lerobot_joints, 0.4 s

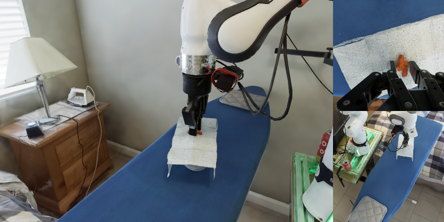R joints 3 -21 8 -154 2 133 9, 379 70 114, -1 0 -100, 0 100 0, 30. Camera 192 590 429, 43 -80 -43, -88 -47 -1
{"j1.pos": 2.7, "j2.pos": -21.4, "j3.pos": 8.2, "j4.pos": -154.1, "j5.pos": 2.1, "j6.pos": 132.6, "j7.pos": 9.4, "grip.pos": 35}

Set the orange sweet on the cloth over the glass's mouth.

{"j1.pos": 3.0, "j2.pos": -26.9, "j3.pos": 7.7, "j4.pos": -149.6, "j5.pos": 2.5, "j6.pos": 122.7, "j7.pos": 8.9, "grip.pos": 56}
